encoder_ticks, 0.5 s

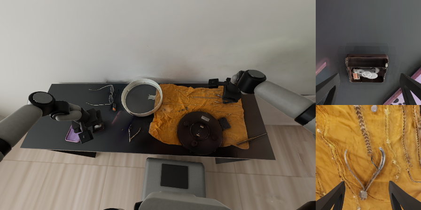R joints -66 51 -65 -100 1 49 -71, 517 -223 29, 0 0 -100, 98 -20 0, 57. L joints -80 86 -87 -90 -37 -61 -41, 316 412 41, -6 -3 -100, -48 88 0, 78. Torso joints 400. Base. Camera 158 42 631, 44 11 -89, 10 -99 -7
1300,2633,1309,908,2055,2604,1245,57,1140,3023,1060,1025,1625,1358,1580,78,400,0,0,2048

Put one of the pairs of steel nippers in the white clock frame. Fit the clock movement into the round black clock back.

1321,2631,1308,911,2052,2602,1263,15,1165,3017,1053,1016,1589,1390,1616,37,400,0,0,2048
